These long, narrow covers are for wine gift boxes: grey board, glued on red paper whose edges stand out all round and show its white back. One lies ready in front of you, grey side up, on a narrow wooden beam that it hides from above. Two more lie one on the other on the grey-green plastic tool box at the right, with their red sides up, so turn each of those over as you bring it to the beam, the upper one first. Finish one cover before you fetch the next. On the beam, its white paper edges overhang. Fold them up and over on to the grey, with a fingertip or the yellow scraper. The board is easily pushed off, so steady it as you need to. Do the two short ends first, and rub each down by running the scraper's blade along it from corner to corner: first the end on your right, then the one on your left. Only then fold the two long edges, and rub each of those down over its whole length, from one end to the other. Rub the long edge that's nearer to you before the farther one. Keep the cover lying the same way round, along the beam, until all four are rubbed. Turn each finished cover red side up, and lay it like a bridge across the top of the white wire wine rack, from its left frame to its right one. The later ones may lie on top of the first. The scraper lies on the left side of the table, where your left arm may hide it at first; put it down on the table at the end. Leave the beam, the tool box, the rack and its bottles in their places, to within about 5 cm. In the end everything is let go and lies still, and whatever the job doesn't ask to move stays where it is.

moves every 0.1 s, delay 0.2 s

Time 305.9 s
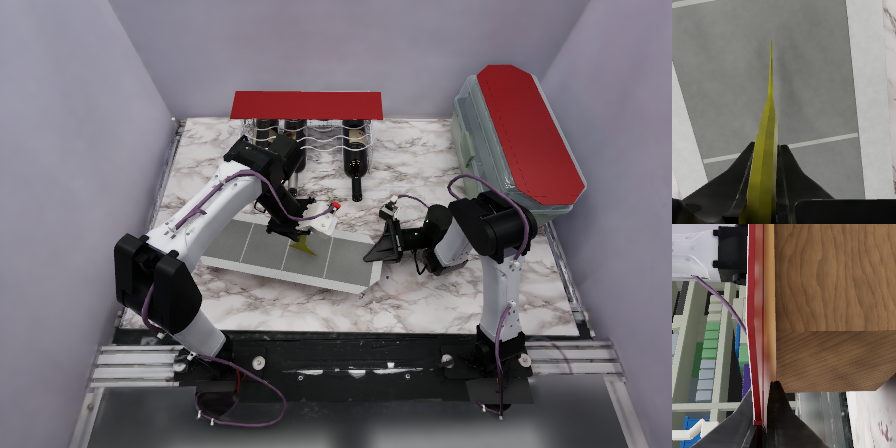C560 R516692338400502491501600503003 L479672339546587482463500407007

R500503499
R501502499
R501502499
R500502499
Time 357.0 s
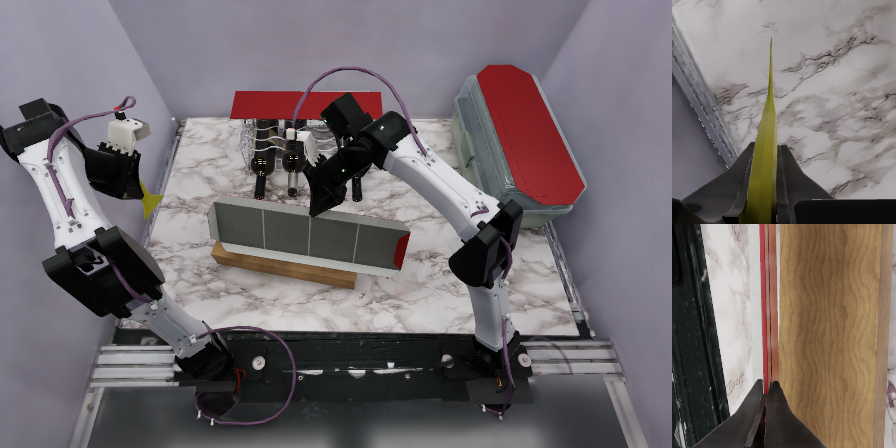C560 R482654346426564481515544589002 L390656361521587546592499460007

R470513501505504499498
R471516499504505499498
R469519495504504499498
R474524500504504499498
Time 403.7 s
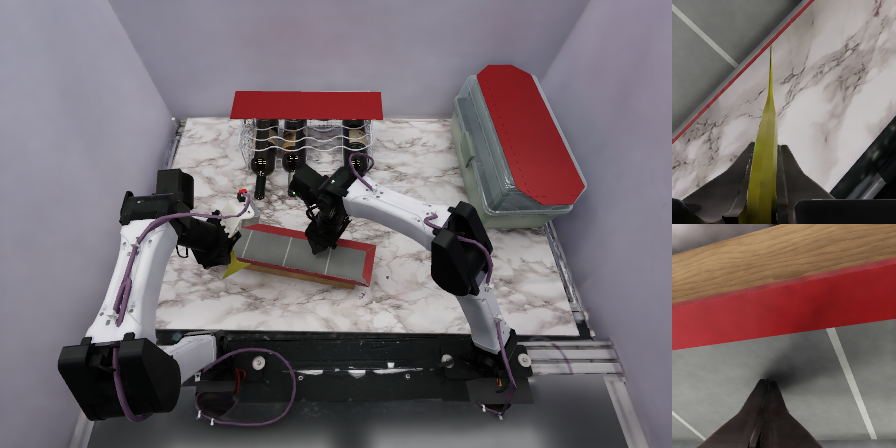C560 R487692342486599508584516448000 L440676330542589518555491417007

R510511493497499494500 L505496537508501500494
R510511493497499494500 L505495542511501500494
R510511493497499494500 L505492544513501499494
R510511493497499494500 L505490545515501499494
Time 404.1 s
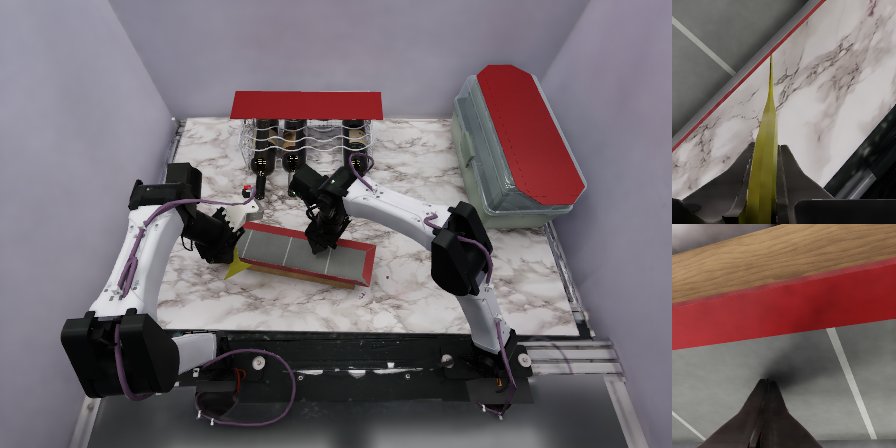C560 R487692342487599508584516448000 L441678331541590511555485418007

R510511493497499494500 L505480543516502499494
R510511492497499494500 L505470541517502499494
R509511492496499494500 L504463538517502498494
R510512491496499494500 L504459537518502498494
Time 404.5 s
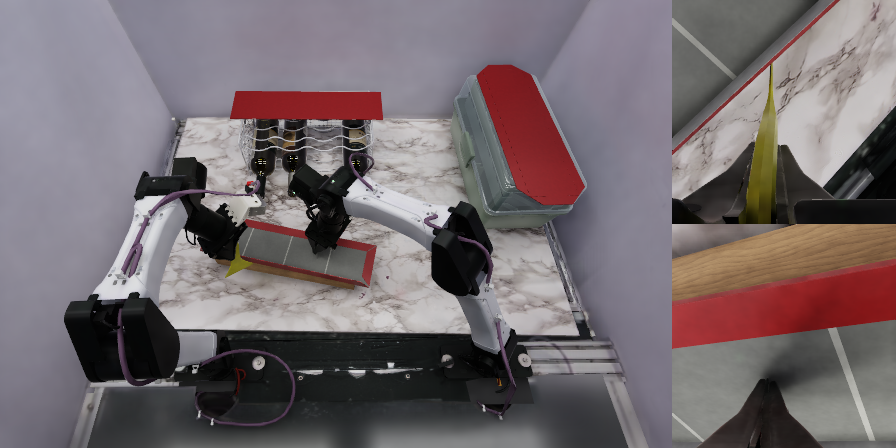C560 R487692343487599509584516448000 L441677333540591509556483419007

R509512491496499494500 L504469533517502498494
R509512490496499495500 L504484520510503497494
R509511491496499495500 L505497507503503497494
R509511491496499495500 L505499504502503497494
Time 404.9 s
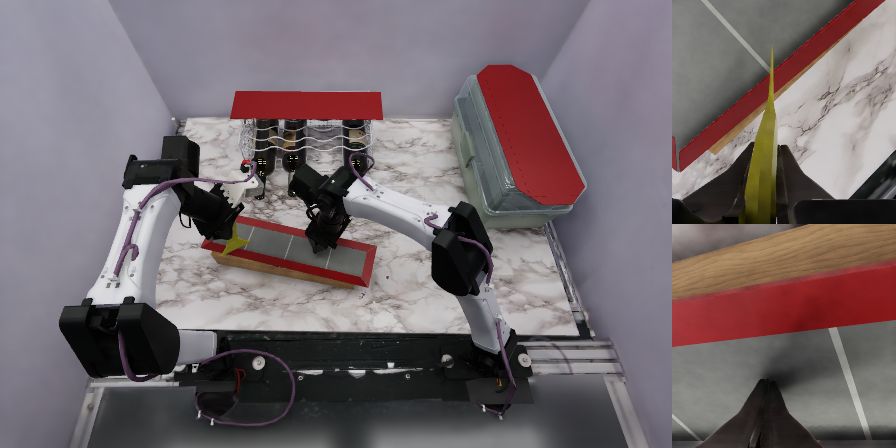C560 R488692343487599510584516448000 L441667342539589522556495418007

R509511491496499495500 L505499504502503497494
R509511491496499495500 L505499504502502497494
R509511491496499495500 L504499504502502497494
R509511491496499495500 L504499504502502498494
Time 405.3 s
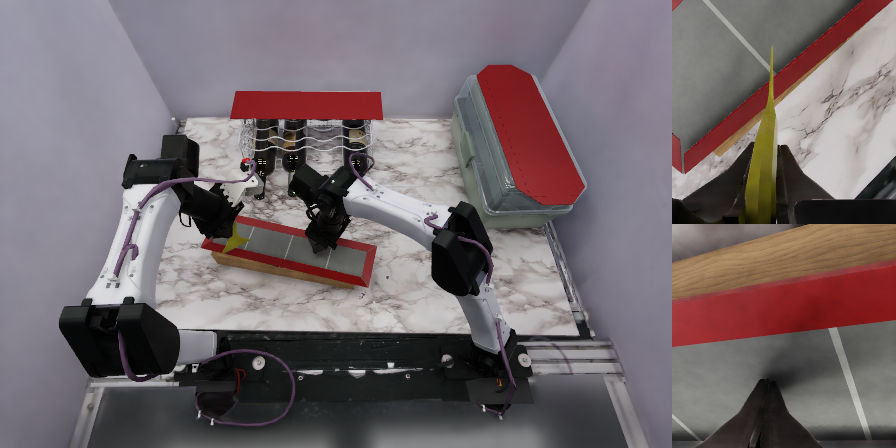C560 R488692343487599510584516448000 L441667342540589522556495417007

R509511491496499495500 L502500503
R509511491496499495500 L501500502
R509511491496499495500
R509511491496499495500
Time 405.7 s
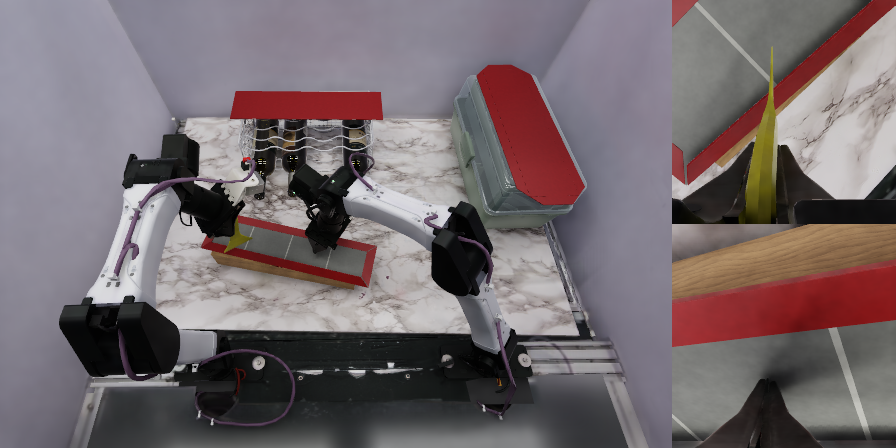C560 R488692343487599510584516448000 L442667343542588523554495416007

R509511491496499495500
R509511491496499495500
R509511491496499495500 L500510501503502499494
R509511491496499495500 L500519502508504497494
R509511491496499495500 L500525501507504497494
R509511491496499495500 L500524500506503498494
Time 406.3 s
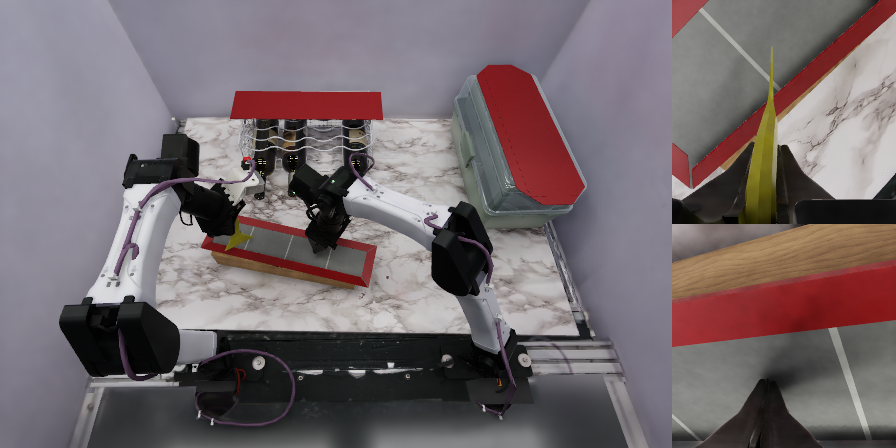C560 R488692343487599510584516448000 L443669344544587523553496415007

R509511491496499495500 L499515503506501500494
R509511491496499495500 L498514501503500501494
R509511491496499495500 L498510498
R509511491496499495500 L497509497
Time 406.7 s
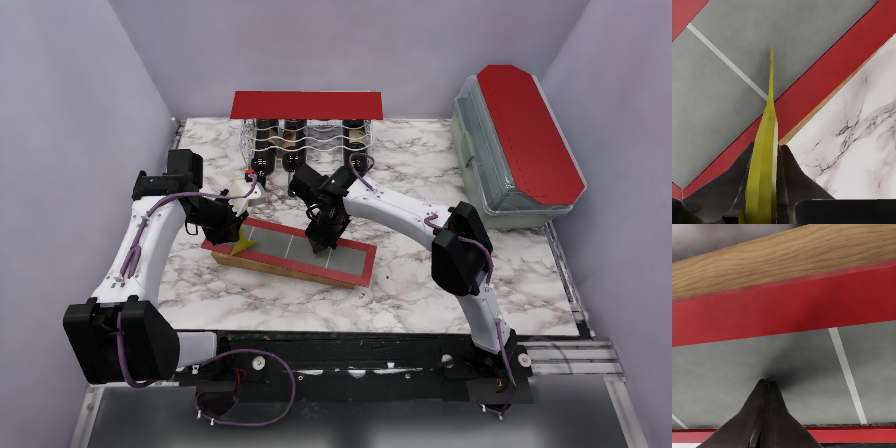C560 R488692343487599510584516448000 L443676344546585525551498414007

R509511491496499495500 L498499499
R509511491496499495500 L499489501502500500494
R509511491496499495500 L499484506
R509511491496499495500 L499480510
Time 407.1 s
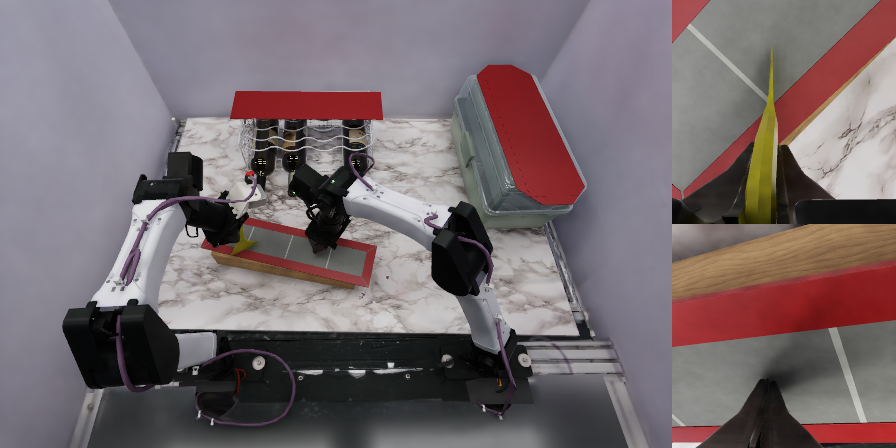C560 R488692343487599510584516448000 L443676343546585526551499414007

R509511491496499495500 L500483522
R509511491496499495500 L501490531
R509511491496499495500 L502495532497499500494
R509511491496499495500 L502498535
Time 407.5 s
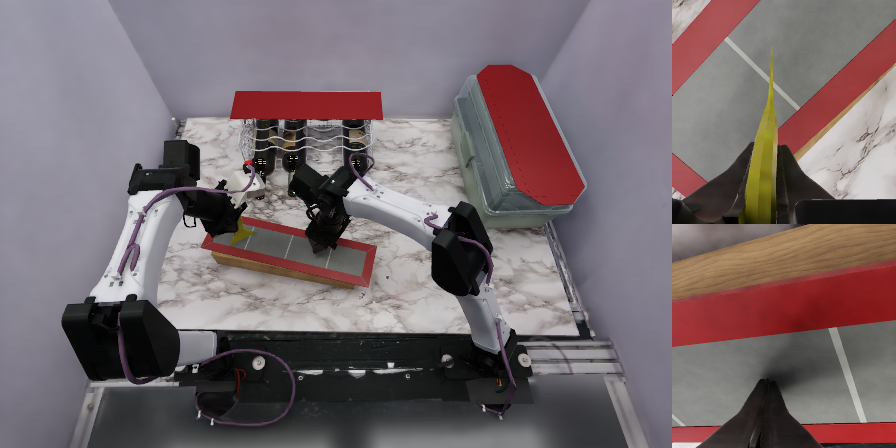C560 R488692343487599510584516448000 L442671351546584529550502414007

R509511491496499495500 L503497537
R509511491496499495500 L503496539
R509511491496499495500 L504499541
R509511491496499495500 L504502541
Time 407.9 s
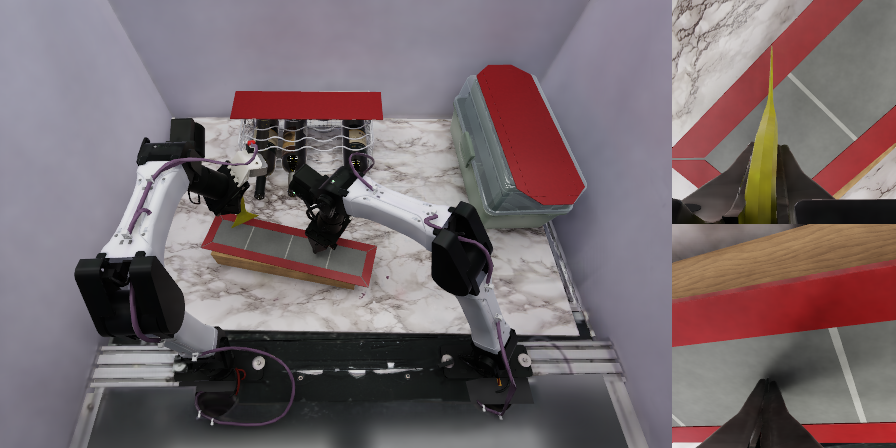C560 R488692343487599510584516448000 L443671364546585527549501413007

R509511491496499495500 L503502532
R509511491496499495500 L502511521
R509511490496499495500 L502519509
R509511491496499495500 L501520504
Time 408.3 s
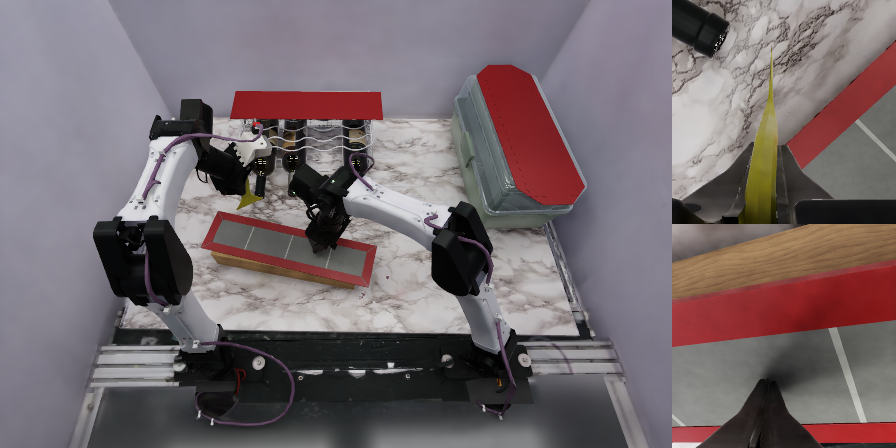C560 R488692343487599510584516448000 L443673375546585526549500413007

R509511491496499495500 L501523501
R509511491496499495500 L501518497
R509511491496499495500 L500512494
R509511491496499495500 L499507489
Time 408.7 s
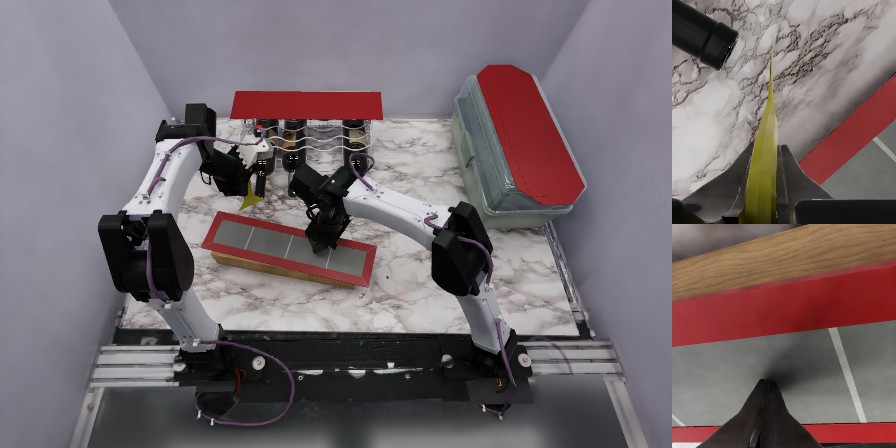C560 R488692343487599510584516448000 L443678376546584527549501413007

R509511491496499495500 L498504485
R509511491496499495500 L497499482
R509511491496499495500 L496494481
R509511491496499495500 L495490484502498500494
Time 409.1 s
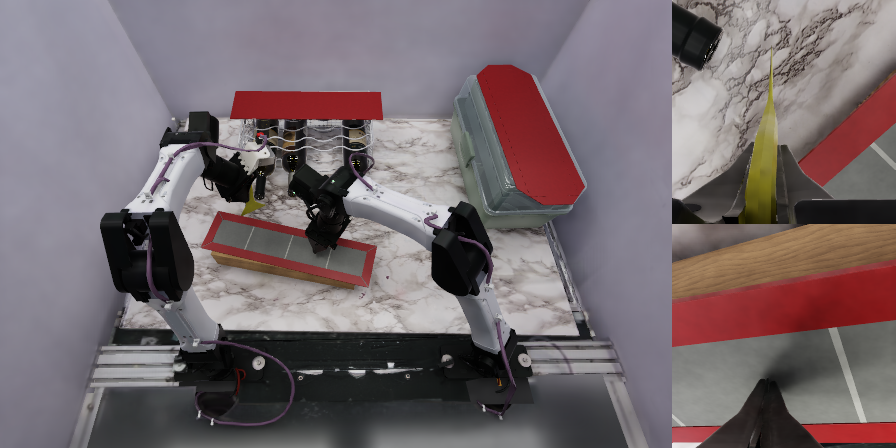C560 R488692343487599510584516448000 L443682373546585524549498413007

R509511491496499495500 L496490486503498500494
R509511491496499495500 L496493489
R509511491496499495500 L496494489
R509511491496499495500 L497493495
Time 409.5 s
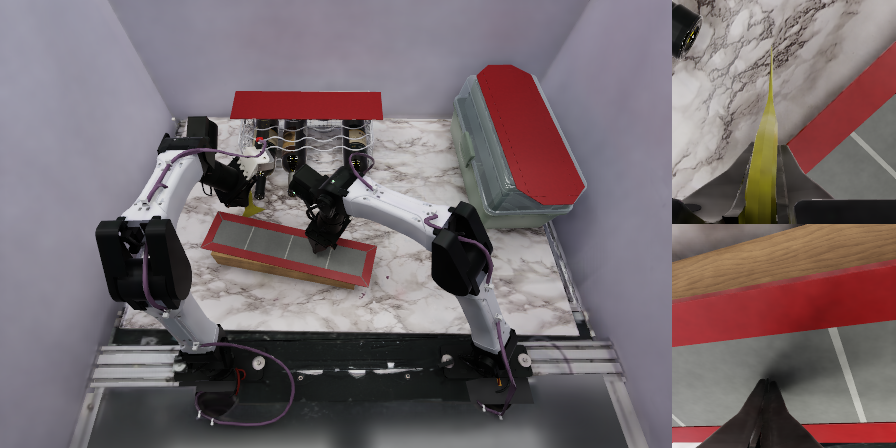C560 R488692343487599510584516448000 L443681371546585526549500413007

R509511491496499495500 L499492500
R509511491496499495500 L499483504
R509511491496499495500 L500473507
R509511491496499495500 L500463504
